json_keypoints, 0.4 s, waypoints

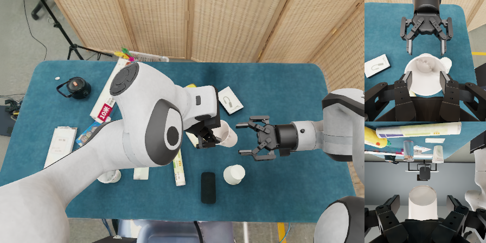R 444 -201 225, -8 98 -17, -100 -8 0, 76. L 439 -113 299, 5 -58 -81, -100 -8 0, 46. Camera 232 -36 865, 37 3 -93, 8 -100 0
{"right": {"points": [453.2, -318.9, 245.2, 491.8, -197.2, 225.4, 396.2, -204.7, 224.9]}, "left": {"points": [432.6, -43.4, 396.5, 405.8, -115.6, 298.8, 471.4, -110.1, 298.9]}}

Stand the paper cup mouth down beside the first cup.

{"right": {"points": [450.3, -318.0, 248.3, 489.3, -196.5, 228.0, 393.6, -203.8, 227.7]}, "left": {"points": [429.1, -41.8, 395.3, 401.8, -113.9, 297.6, 467.4, -108.4, 297.4]}}
